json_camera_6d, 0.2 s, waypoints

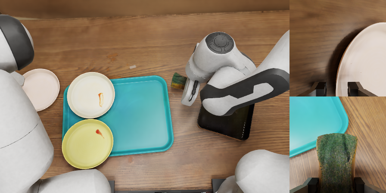R 160 -48 883, -11 31 94, 30 -89 33, 43. L -519 -31 972, 38 35 86, 92 -9 -37, 27. Camera 905, -3 -36 -93
{"right": {"position": [0.160, -0.048, 0.883], "rotation": [-0.947, -0.320, 0.000, 0.302, -0.894, 0.331], "gripper": 0.043}, "left": {"position": [-0.519, -0.031, 0.972], "rotation": [0.048, -0.932, 0.358, 0.925, -0.094, -0.369], "gripper": 0.027}}

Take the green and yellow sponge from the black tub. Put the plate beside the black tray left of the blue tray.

{"right": {"position": [0.160, -0.048, 0.883], "rotation": [-0.947, -0.320, 0.000, 0.302, -0.894, 0.331], "gripper": 0.000}, "left": {"position": [-0.519, -0.031, 0.969], "rotation": [0.047, -0.932, 0.359, 0.925, -0.095, -0.369], "gripper": 0.028}}
